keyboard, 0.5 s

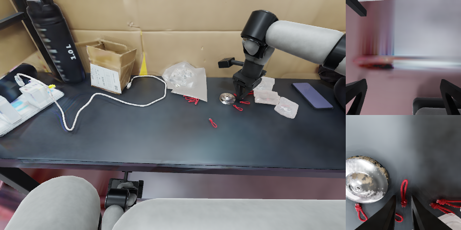R 247 380 466, 0 100 0, 71 0 70, 19. L -183 756 296, -9 85 51, 99 11 -2, 89. Base. Camera 392, 1 72 69, 100 -2 0

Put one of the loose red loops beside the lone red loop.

R> a1 q1 x19
